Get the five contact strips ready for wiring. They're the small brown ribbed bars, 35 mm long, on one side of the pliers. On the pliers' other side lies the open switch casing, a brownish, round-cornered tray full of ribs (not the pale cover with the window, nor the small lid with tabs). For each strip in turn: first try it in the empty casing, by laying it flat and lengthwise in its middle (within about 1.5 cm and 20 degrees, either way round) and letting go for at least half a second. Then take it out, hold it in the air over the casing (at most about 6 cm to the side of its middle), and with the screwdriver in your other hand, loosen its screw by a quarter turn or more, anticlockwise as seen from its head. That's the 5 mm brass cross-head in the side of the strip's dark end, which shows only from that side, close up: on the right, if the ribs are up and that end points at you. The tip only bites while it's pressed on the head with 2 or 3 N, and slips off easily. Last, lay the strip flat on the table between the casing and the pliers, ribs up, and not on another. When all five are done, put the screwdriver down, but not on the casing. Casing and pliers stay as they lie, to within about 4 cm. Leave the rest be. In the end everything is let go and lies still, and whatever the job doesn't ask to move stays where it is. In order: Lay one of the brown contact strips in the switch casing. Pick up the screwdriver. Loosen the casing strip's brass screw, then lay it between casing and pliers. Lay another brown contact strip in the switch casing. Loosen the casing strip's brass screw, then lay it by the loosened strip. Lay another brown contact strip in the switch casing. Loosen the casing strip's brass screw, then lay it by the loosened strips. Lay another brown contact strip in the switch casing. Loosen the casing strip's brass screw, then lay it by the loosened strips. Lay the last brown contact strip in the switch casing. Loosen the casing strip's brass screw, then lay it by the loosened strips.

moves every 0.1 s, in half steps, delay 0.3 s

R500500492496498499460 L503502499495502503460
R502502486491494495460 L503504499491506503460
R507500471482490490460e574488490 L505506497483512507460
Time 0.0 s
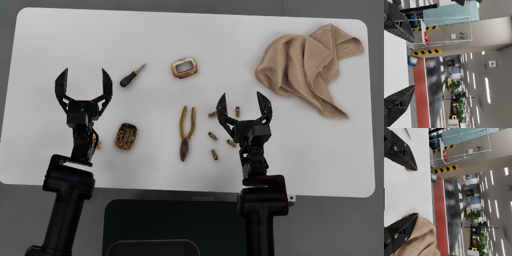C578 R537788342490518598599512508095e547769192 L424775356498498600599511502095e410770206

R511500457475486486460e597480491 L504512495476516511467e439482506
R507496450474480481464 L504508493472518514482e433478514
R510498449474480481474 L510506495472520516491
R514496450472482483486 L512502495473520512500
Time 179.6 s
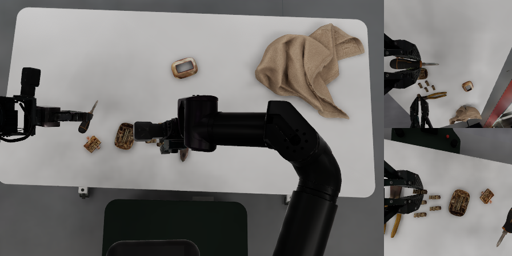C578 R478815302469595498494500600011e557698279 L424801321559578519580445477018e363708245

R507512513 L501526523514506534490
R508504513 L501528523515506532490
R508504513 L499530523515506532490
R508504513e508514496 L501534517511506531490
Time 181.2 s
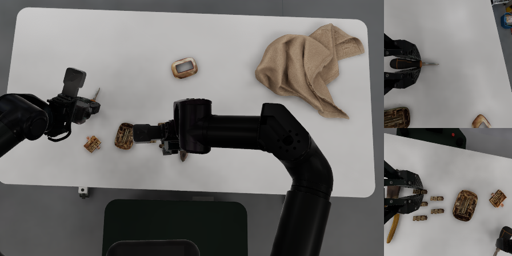C578 R479821302473596498492500600011e555704279 L421818336515591539594499465018e371713254

R508502502 L500506492
R505502504 L500506492
R505502504 L502504494
R506502502 L502504494
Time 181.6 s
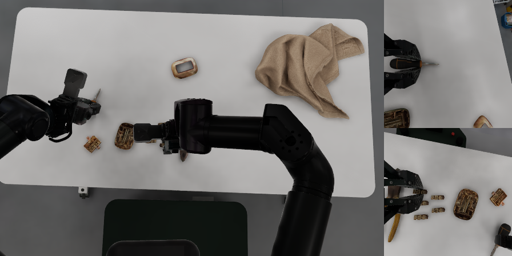C578 R480821303473596498493500600011e556706279 L421820336515591539594499465018e371714255

R506502502 L502504494
R505502504 L501504496
R505502504
R506502502
R506502502
R506502502
R506502502
R504502501
R504502501
R504502501501500498514 L501500498499500502516
R504502501501500498510 L501500498499500502516
R502502501501500498508 L500498500502502501514
L497498501502500501506
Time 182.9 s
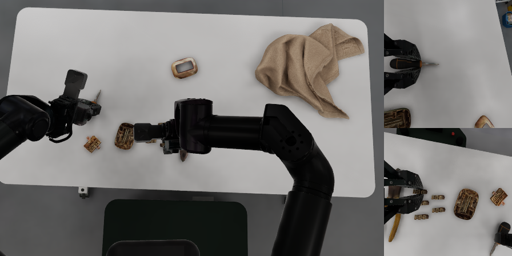C578 R480821303473596498493500600012e556706279 L421820335515591538594499465018e372714255

hold
hold
hold
hold
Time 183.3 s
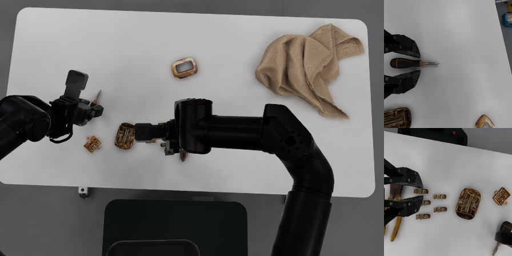C578 R481821303475597499494500600020e556706279 L421820335515591538593499464032e372714255

hold
hold
R498488499499500502520
R498476499499500502520
R511450504500500500515 L500488500
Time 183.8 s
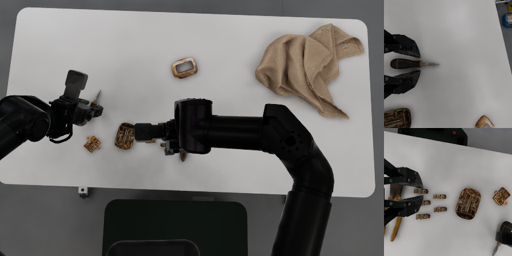C578 R481821303475597499494500600020e556706279 L421820335515591538594499465032e371714254

R521432507502500501506 L500476500
R513450511 L501480503
R535456509 L501458498
R560448504 L498436487
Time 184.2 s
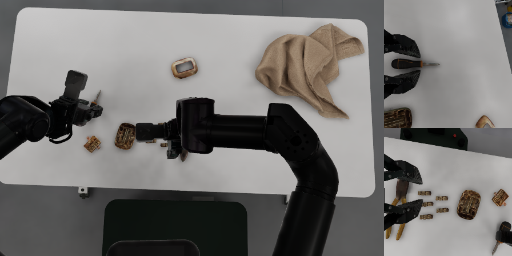C578 R484816302475597498494501600039e559702279 L421819334515591538594500465032e371713254

R574440513e579466470 L491420476
R570442511e573472467 L486422458
R539462508 L488448465
R514478509 L497472484
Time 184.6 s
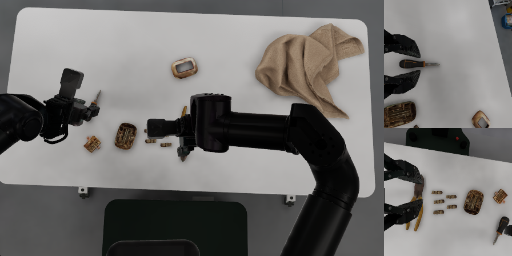C578 R493807303475597498494500600039e568696276 L420810332514591538594500465032e368710251

R500490500 L501486490
R501490503 L498486493
R503490503 L498486493
R503488503 L498486493
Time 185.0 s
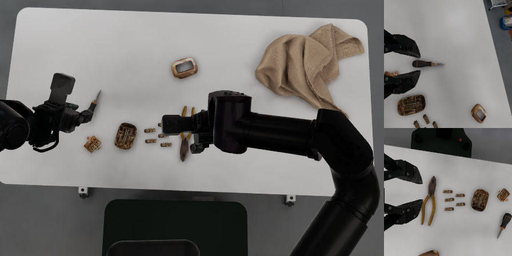C578 R501802304475597499494500600039e576692272 L418802326515591538594500465032e363706245

R499490504 L499490496
R497492503 L501494498
R497494503
R497494503
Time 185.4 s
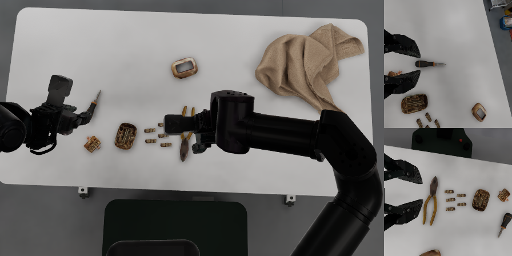C578 R502801304475597499494500600039e577692272 L417800324515591538594500465032e362705243

R495494503
R495494503
R495494503
R497496501
hold
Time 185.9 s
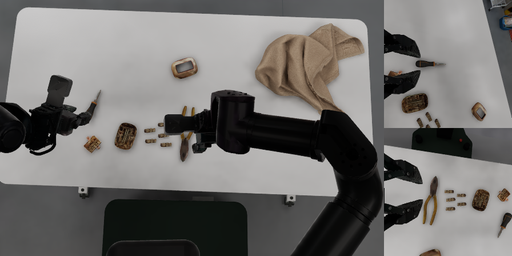C578 R502801304475597499494500600039e578692271 L417799324515591538594500465032e362705243

hold
hold
hold
hold
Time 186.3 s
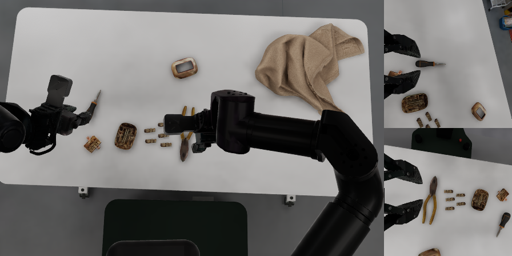C578 R502800304475597499494500600039e578691271 L417799324515591538594499465032e362705243

hold
hold
hold
hold
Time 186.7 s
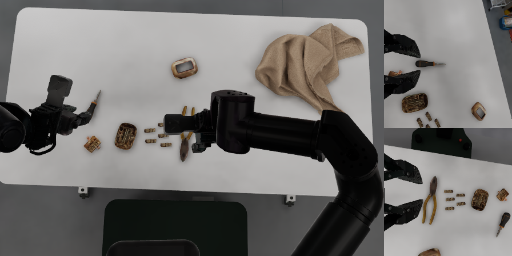C578 R502800304475597499494500600039e578691271 L417799324515591538594499465032e362705243

hold
hold
hold
hold
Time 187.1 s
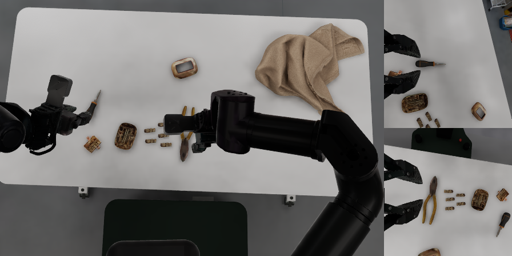C578 R502800304475597499494500600039e578691271 L417799324515591538594499465032e362705243

done
